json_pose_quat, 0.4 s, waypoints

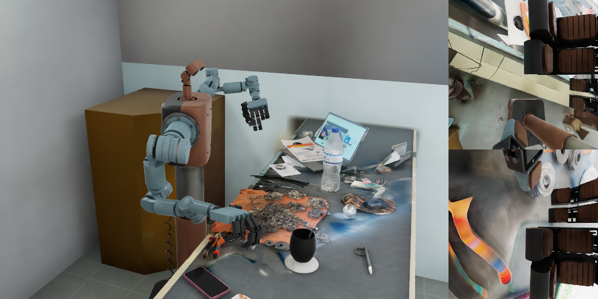R 312 -594 24, 13 -18 -97, -52 82 -22, 29, tips -71 -75 106, -76 -116 113, -52 -122 109, -14 -82 62, 5 -92 53. L 289 413 141, 12 6 -99, 47 -88 0, 83, tips -75 65 113, -92 160 115, -68 172 112, -12 82 61, 8 92 54. Base. Head -6 49. Camera 387 -1915 850, -11 93 -34, 99 11 0
{"right": {"position": [0.312, -0.594, 0.024], "rotation": [0.036, -0.277, 0.954, -0.107], "gripper": 0.029, "thumb": [-0.071, -0.075, 0.106], "index": [-0.076, -0.116, 0.113], "middle": [-0.052, -0.122, 0.109], "ring": [-0.014, -0.082, 0.062], "little": [0.005, -0.092, 0.053]}, "left": {"position": [0.289, 0.413, 0.141], "rotation": [0.015, -0.968, -0.240, -0.067], "gripper": 0.083, "thumb": [-0.075, 0.065, 0.113], "index": [-0.092, 0.160, 0.115], "middle": [-0.068, 0.172, 0.112], "ring": [-0.012, 0.082, 0.061], "little": [0.008, 0.092, 0.054]}, "base": [0.000, 0.000, 0.000], "head": [-0.098, 0.850]}

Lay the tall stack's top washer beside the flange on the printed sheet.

{"right": {"position": [0.312, -0.594, 0.026], "rotation": [0.036, -0.277, 0.954, -0.106], "gripper": 0.027}, "left": {"rotation": [0.015, -0.968, -0.239, -0.067], "gripper": 0.084, "thumb": [-0.075, 0.066, 0.113], "middle": [-0.068, 0.171, 0.112]}, "head": [-0.100, 0.848]}
